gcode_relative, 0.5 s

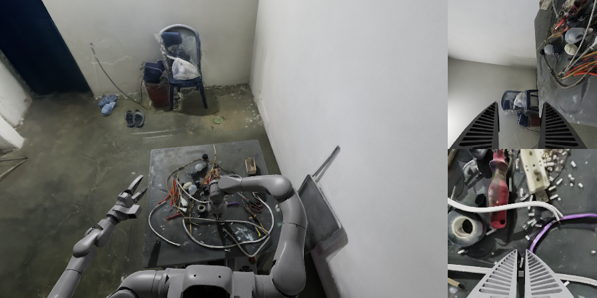R 430 4 15, 4 0 -100, 11 -99 0, 11. L 508 411 222, 94 -27 -22, -25 -6 -97, 79. Camera -83 -39 1281, 63 1 -78, 4 -100 1

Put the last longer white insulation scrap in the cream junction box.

T1 G91 G1 X-5.2 Y-0.8 Z-0.6 A0.0 B0.0 C0.0 S11.1
T2 G91 G1 X0.0 Y0.0 Z0.0 A0.0 B0.0 C0.0 S80.2
